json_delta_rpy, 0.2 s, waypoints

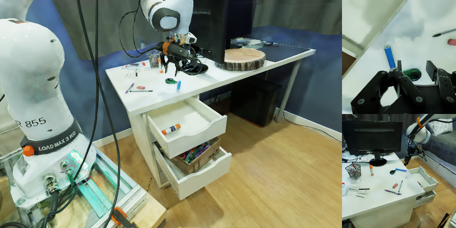R 582 100 112, 2 32 -95, -37 88 29, 51. Camera -33 -487 432, 58 59 -57, 66 -74 -9

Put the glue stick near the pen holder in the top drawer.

{"arm": {"position": {"x": 22.0, "y": 34.2, "z": -3.6}, "rotation": {"roll": 1.9, "pitch": -7.3, "yaw": 5.9}, "grip": 0.64}}
